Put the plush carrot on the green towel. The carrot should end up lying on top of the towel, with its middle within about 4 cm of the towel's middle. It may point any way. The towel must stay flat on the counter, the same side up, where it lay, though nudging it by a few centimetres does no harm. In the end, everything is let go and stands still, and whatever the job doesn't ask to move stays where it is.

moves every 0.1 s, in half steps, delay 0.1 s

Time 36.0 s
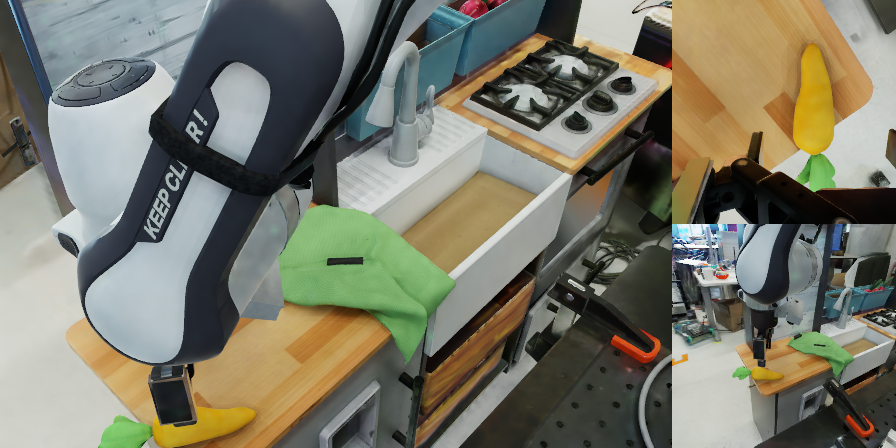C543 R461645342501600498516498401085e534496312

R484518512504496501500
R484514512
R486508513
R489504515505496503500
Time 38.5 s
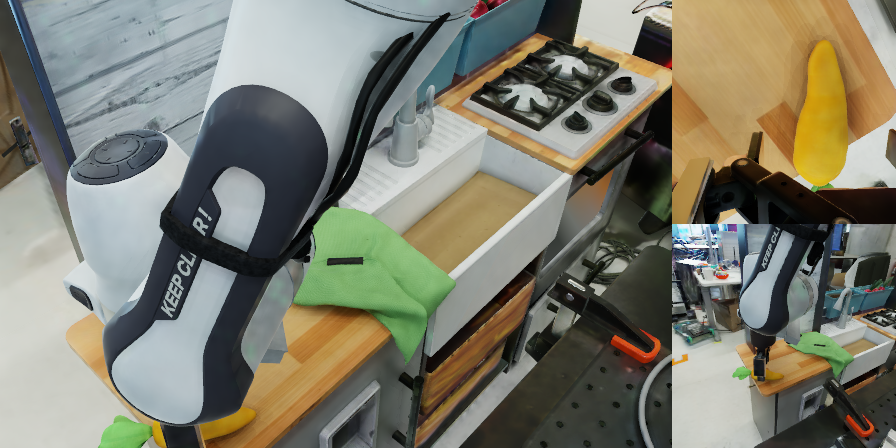C543 R460659342500600500520500402085e529506313

R496518501
R498520500
R498518500
R498512500
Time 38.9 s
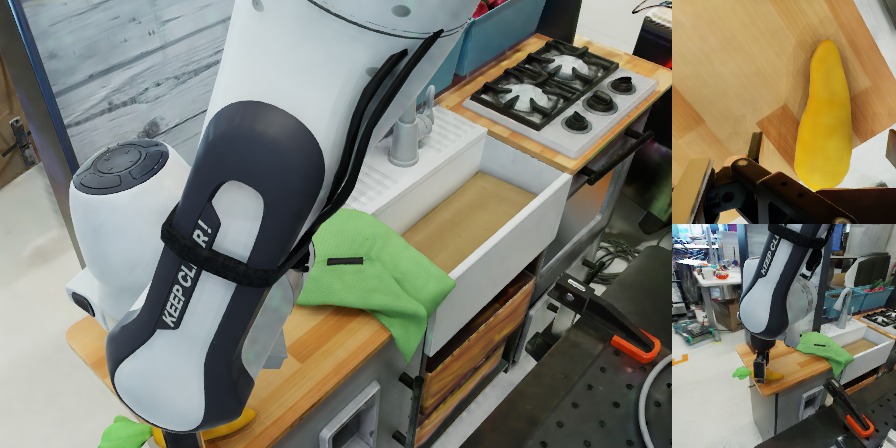C543 R460661342500600500520500402085e529508313

R496506501
R496502501
hold
hold
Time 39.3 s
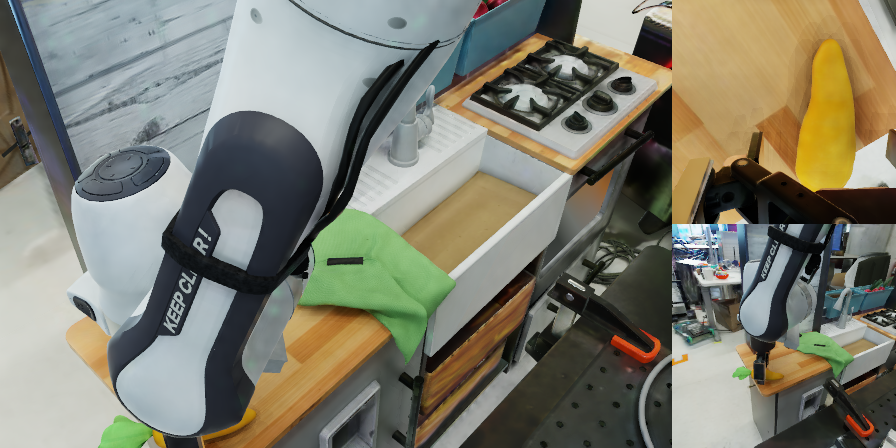C543 R460662342500600500521500402085e528509313

hold
hold
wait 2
R502500500500500500460
R500500500500500500460
